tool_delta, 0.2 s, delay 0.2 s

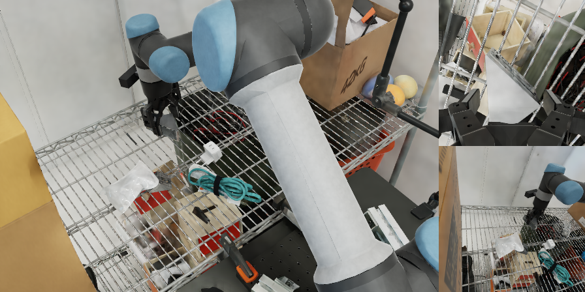R -143 871 936, 12 99 -7, 48 0 88, 73. Camera 897, 0 72 70, 100 0 0

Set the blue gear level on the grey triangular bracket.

R482505447498500483512
